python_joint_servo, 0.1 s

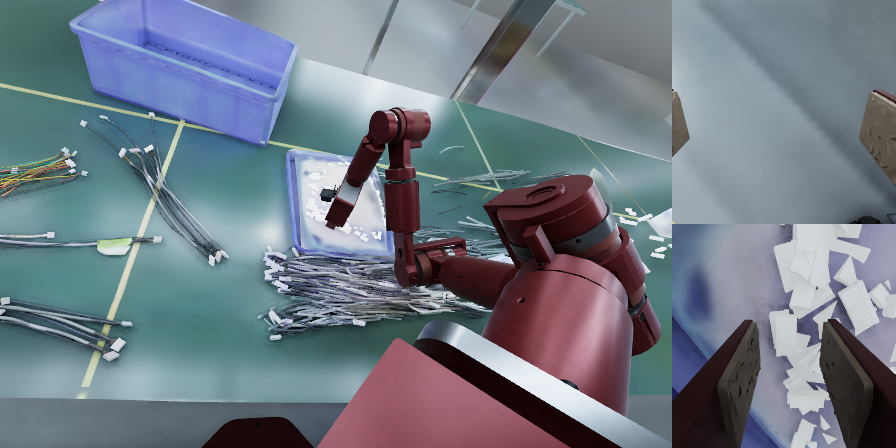R joints 138 -63 -66 -99 16 133 -45, 415 -537 59, 0 1 -100, 38 -93 -1, 26. L joints 62 88 -74 -78 8 52 -20, 517 408 -151, 52 0 -85, -1 -100 -1, 74. Base. Head -52 62. Camera 249 -56 653, 20 -61 -77, -72 -62 31
right.servo_j([2.411, -1.096, -1.145, -1.729, 0.286, 2.322, -0.789])
right.gripper.move(0.026)
left.servo_j([1.090, 1.541, -1.288, -1.358, 0.133, 0.905, -0.341])
left.gripper.move(0.074)
base.move(0.000, 0.000, 0.000)
head.move(-0.907, 1.082)

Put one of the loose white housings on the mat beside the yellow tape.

right.servo_j([2.409, -1.096, -1.146, -1.727, 0.286, 2.316, -0.789])
right.gripper.move(0.024)
base.move(0.000, 0.000, -0.001)
head.move(-0.906, 1.080)
